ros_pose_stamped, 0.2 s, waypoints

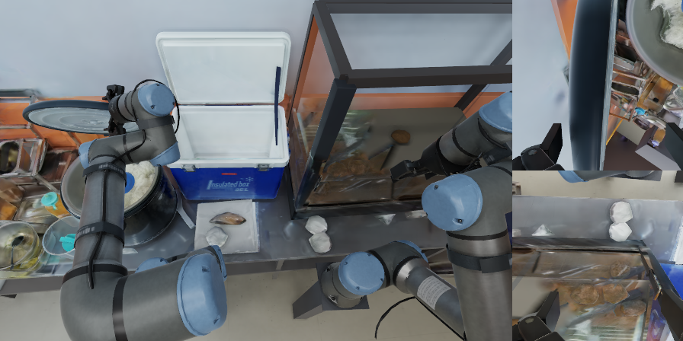R 189 -400 628, 18 1 -98, -10 100 0, 87. L 438 457 621, 39 74 -55, -82 0 -58, 88. Camera -164 24 1234, 54 -3 -84, -3 -100 2
right_pose: {position: {x: 0.1887, y: -0.4005, z: 0.6281}, orientation: {x: -0.048, y: 0.995, z: 0.002, w: 0.092}}
right_gripper: {position: 0.0873}
left_pose: {position: {x: 0.4381, y: 0.4566, z: 0.6214}, orientation: {x: -0.704, y: 0.530, z: 0.076, w: 0.467}}
left_gripper: {position: 0.0876}

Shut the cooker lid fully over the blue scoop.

right_pose: {position: {x: 0.1889, y: -0.4004, z: 0.6283}, orientation: {x: -0.047, y: 0.995, z: 0.002, w: 0.092}}
right_gripper: {position: 0.0871}
left_pose: {position: {x: 0.4264, y: 0.4554, z: 0.6139}, orientation: {x: -0.707, y: 0.517, z: 0.075, w: 0.477}}
